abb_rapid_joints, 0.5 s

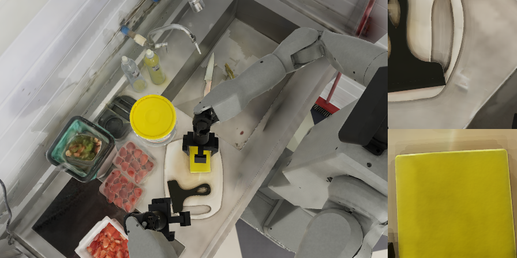R joints -48 -20 81 92 4 -29 65, 403 167 226, -26 40 -88, 84 54 0, 89. L joints 44 91 -66 -114 4 -30 77, 349 422 360, -28 -23 -93, -64 77 0, 88. Camera 319 330 1499, 12 -18 -98, -82 -58 0
T_ROB_R: MoveAbsJ [-47.6,-20.2,80.5,91.6,3.5,-29.1,65.3], vmax, fine, tool0;
T_ROB_R: g_MoveTo 88.6;
T_ROB_L: MoveAbsJ [43.7,90.7,-66.2,-113.6,3.7,-30.0,77.3], vmax, fine, tool0;
T_ROB_L: g_MoveTo 87.9;

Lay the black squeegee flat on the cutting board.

T_ROB_R: MoveAbsJ [-50.2,-27.8,78.6,105.0,3.0,-39.0,68.5], vmax, fine, tool0;
T_ROB_R: g_MoveTo 89.8;
T_ROB_L: g_MoveTo 89.2;
